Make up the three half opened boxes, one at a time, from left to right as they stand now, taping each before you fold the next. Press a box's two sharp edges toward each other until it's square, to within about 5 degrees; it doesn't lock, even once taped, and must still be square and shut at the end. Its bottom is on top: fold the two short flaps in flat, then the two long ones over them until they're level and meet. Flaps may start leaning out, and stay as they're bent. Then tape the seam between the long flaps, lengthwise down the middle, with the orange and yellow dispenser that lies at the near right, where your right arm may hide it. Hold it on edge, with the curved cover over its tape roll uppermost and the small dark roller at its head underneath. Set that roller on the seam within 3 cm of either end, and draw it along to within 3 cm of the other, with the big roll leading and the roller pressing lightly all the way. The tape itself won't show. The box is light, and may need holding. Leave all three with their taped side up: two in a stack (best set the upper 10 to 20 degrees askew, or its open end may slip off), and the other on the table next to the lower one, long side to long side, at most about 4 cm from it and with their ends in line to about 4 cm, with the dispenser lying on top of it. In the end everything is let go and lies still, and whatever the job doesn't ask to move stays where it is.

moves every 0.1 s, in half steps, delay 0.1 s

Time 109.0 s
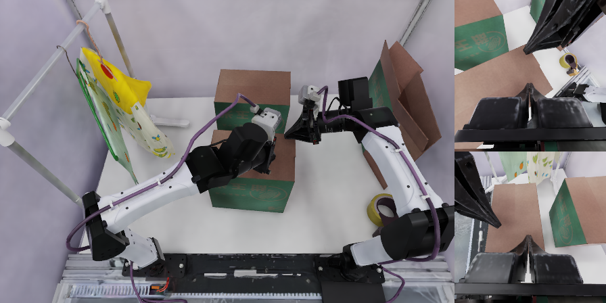C558 R534660366408535517518502598000 L527661350562549562577480440000

hold
hold
R549510490493524496514 L474476521495488472514
R598520481486548491508 L448452541492476442508
R637532469483566488512 L415444557490464424513
R656536463481576488500 L398432557492460414500
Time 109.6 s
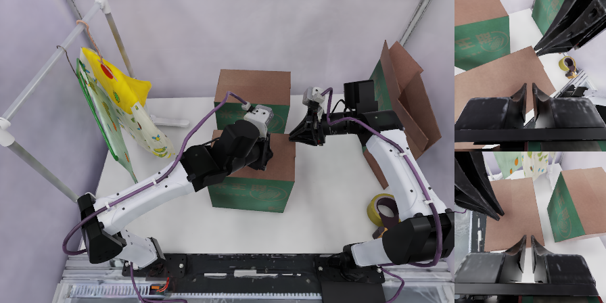C558 R544662365413539530533503594008 L519661356561543567580468448009

R649550460481576488511 L401428550497462410511
R643570462477576489508 L406440547500466412508
R641586460473576490512 L406456545500466414512
R638590459475576491508 L406462545500468414508
R635590455477576491512 L406468539504468413512
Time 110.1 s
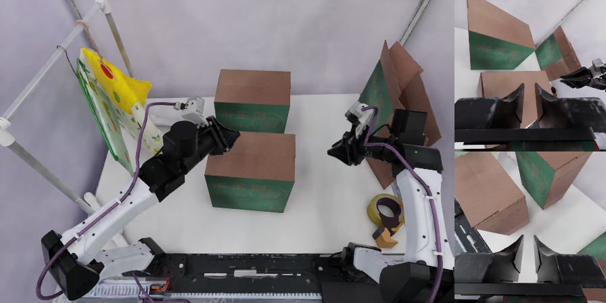C558 R570669359436548560570505571023 L497654366554520582570436469024

R632592452479576491507 L406470535506470412508
R630590450483576490511 L414482527507472410512
R630590450485576487507 L417490522509474407508
R634586451487576487512 L431514514505478410513
R637582453488578484508 L440532508504482413508
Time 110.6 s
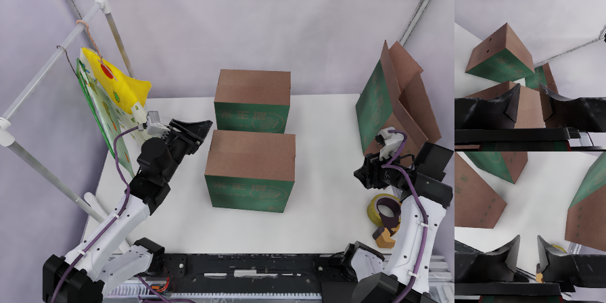C558 R595685349472559576595506530039 L478656374536499593540410484041

R643578452490578484512 L465546500498488424511
R644578449490578482507 L480554494494492433506
R644576447488576482511 L492546494494496450506
R642576448486574485507 L494538493495496462500
R625572454485564489510 L496514493500498475500
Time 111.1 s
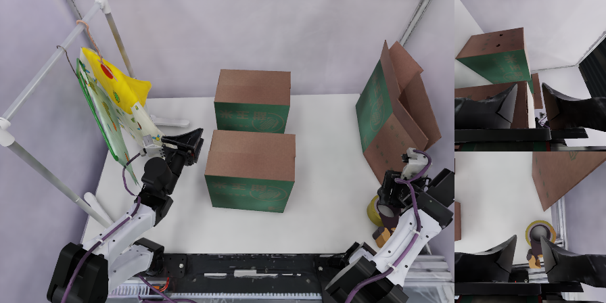C558 R619700338512568572599499484055 L472670376528496596509401493054

R610570459484558494506 L496502493504498483500
R581556470487542497506 L498498492503500487500
R560542477491532498500 L498502492502500491500
R540526486497522497500 L500508492500500492500
R524514490501516496500 L500510492501498494500
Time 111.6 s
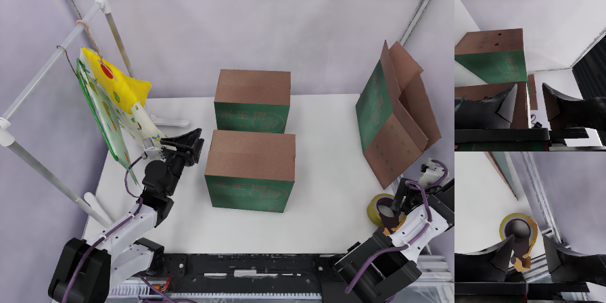C558 R634711332530576558591495460064 L472670376527493596502400492054

R515510494503512495500 L501510494
R511510493503510497500 L501504496
R509512494501508498500
R507510494502508500500
R507508494502506500500
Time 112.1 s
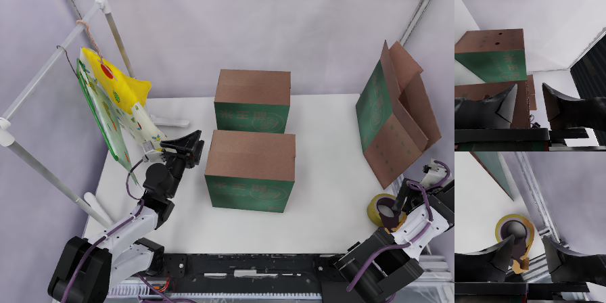C558 R636712331533576557590493457064 L471671375525492596499400492054

R505502497502506500500
R504500499
hold
hold
hold
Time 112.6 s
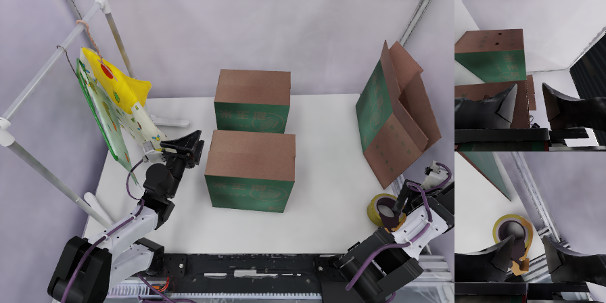C558 R637713331535575556588494454064 L472671375525492596499400492054

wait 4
R505514505503498495500
R515526511504500491500
R515542511504500491500
R517546512504500491500
R510556506501500498500
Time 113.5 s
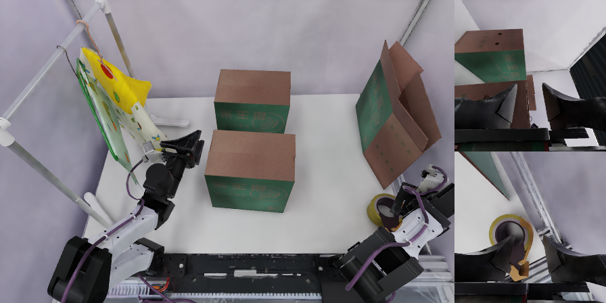C558 R637719331537574557588492453064 L472671375525492596499400492054

R499566502497500505500
R499546502
R503524503
R506502509
R506498507
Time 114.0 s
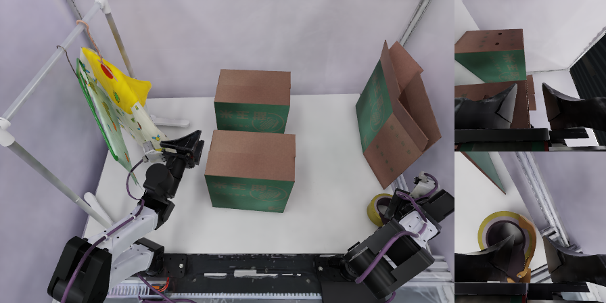C558 R636727330535576555588494453064 L472671375525492596499400492054

R503500505501500498460
R501502504500500500460
R499502504500500500460
R498504500498498500472
R498506499498496500474
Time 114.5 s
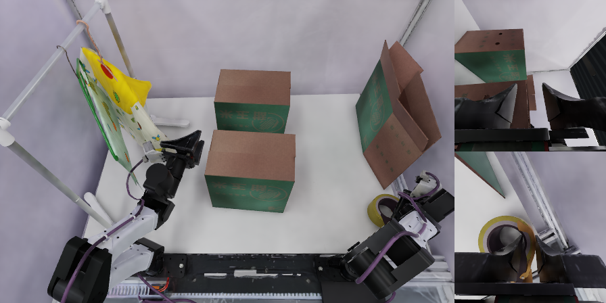C558 R637726331536574556587494452026 L472671375525492596499400492054

R497506497498498500475
R497506497498498500475
R498506499498498500475
R485514489494496508490
R473522482489498513490
R476492485493498512490
R481462488494498510490
R469426489501496498490
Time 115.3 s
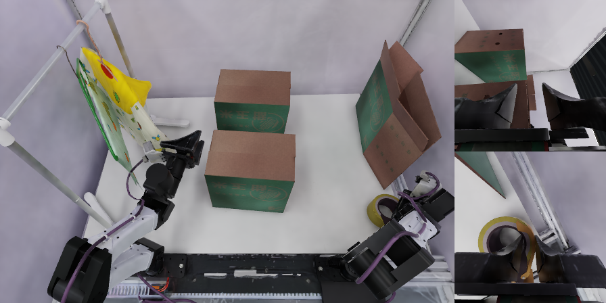C558 R637726331536575556587494452025 L472671375525492596499400492054

R464392494510494483490
R456358506528490461490
R450342516536486446490
R443338528542482443490
R436344534542478443490
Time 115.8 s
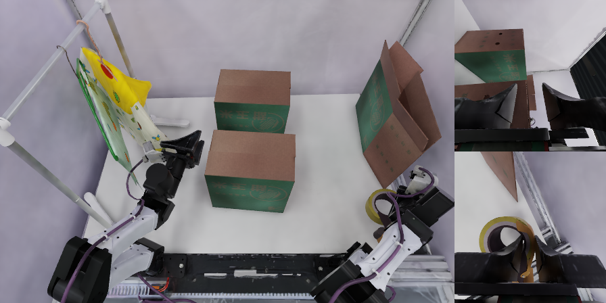C558 R626704332545557569589480458025 L472671375525492596499400492054

R432352541539474449490
R433348547540470451490
R431334547546470452490
R433314545554470450490
R431298539562470448490
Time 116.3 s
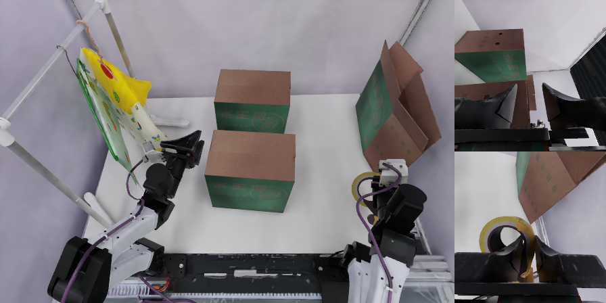C558 R609689340534535587591464479025 L472671375525492596499400492054

R434286532568472451490
R435280520572476456490
R434276509573478462490
R429280496573478470490
R425288489569478479490
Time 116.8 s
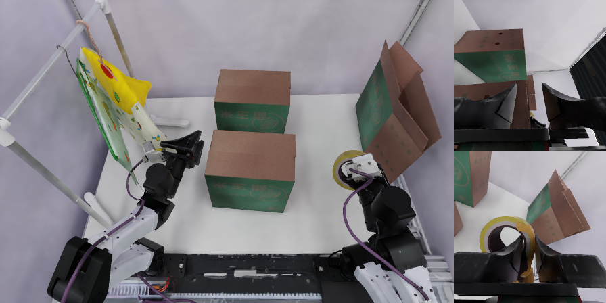C558 R589666347507506600583444498025 L472671375525492596499400492054

R428310482559478488490
R435330478550480496490
R462356478542488504490
R481380480535494508490
R506402482528502512490
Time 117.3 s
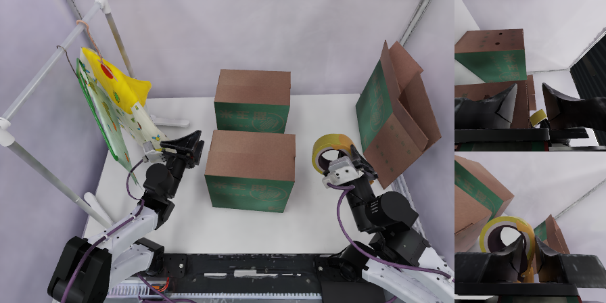C558 R568647347482485597574433504025 L472671375525492596499400492054

R517414484524504513490
R521422485520504516490
R521426487520504516490
R520430487518502516490
R518430488518502516490
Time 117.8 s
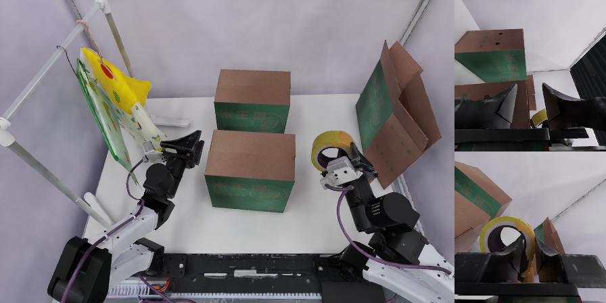C558 R568644346483483597574432501025 L472671375525492596499400492054

R516438488516500515490
R510456491513500511490
R505482497505500505490
hold
R496506501
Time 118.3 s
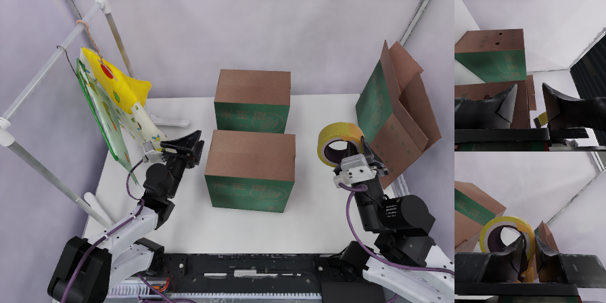C558 R571635345485474595579439495025 L472671375525492596499400492054

R496508501
R496508501
R498508500
R498508500
R498508500
R498506500
R499506502
R498506500
R500506500
R498504500
hold
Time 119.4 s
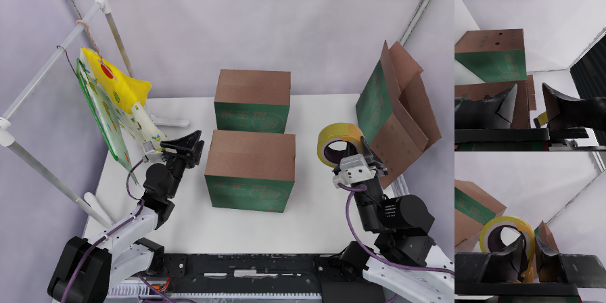C558 R570636345485474595578438496025 L472671375525492596499400492054

hold
hold
R465474506517492494490
R431446512532484488490
R398440520540480480490
R378446525541478476490
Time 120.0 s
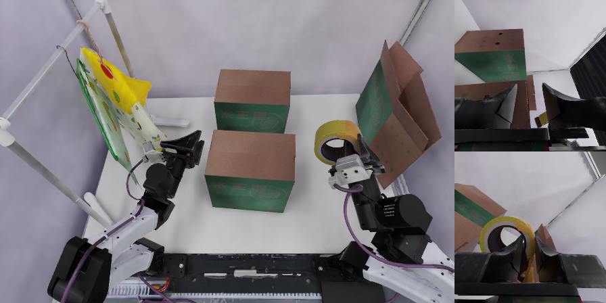C558 R566633346481470594576435494025 L472671375525492596499400492054

R377456519541478476490
R382456512544478479490
R391468508542480486490
R393486507536480489490
R408500501528484495490
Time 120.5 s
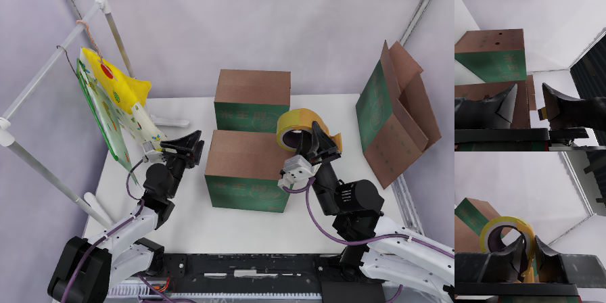C558 R541632353463462585563423492025 L472671375525492596499400492054

R419512499522488499490
R431520496514490499490
R437526494510492498490
R463514492508494500490
R486500493509496504490
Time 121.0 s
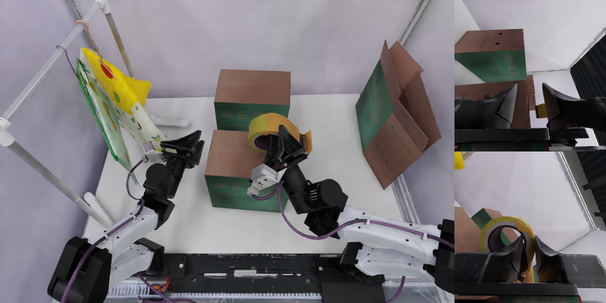C558 R523639355454461580558419493025 L472671375525492596499400492054

R504490493508498506490
R511486493508500506490
R507490494507500504490
R507494494505500503490
R505494495
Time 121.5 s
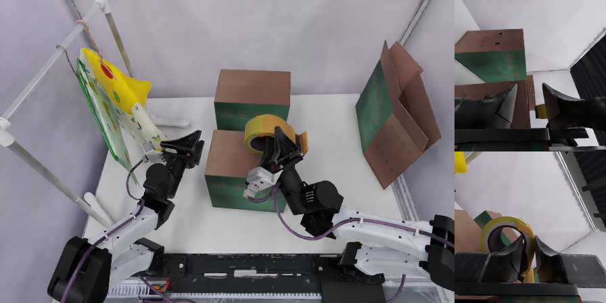C558 R522639355454459579559420492025 L472671375525492596499400492054

R501498498
hold
hold
hold
hold
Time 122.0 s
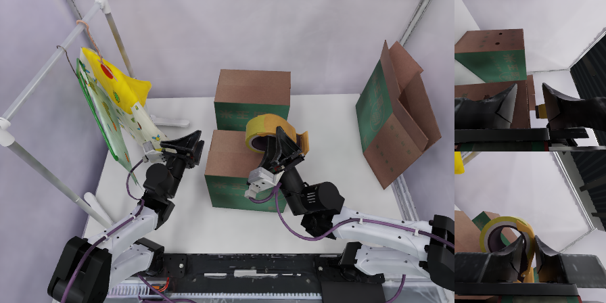C558 R523638354455457578560420491025 L472671375525492596499400492054

R504522501492500500490 L506512507504496499500
R509544502484500502490 L511524512508490498500
R509556504481502498490 L517536519512486497500
R506558507481502498490 L511530522518480496500
R502556510483504496490 L503514522523476494500
R500556510483504496490 L498490519533474490500
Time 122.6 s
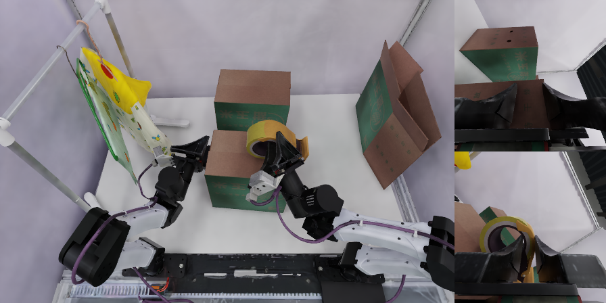C558 R524645354454462580558419495025 L477684377522495597502400494054

R502546510485504497490 L497470513530480489500
R502540510485504497490 L495464505524484490500
R477536508487500499490 L492452500520488491500
R454532505488494501490 L496458499517492492500
R432530506488492503490 L499474502509494496500
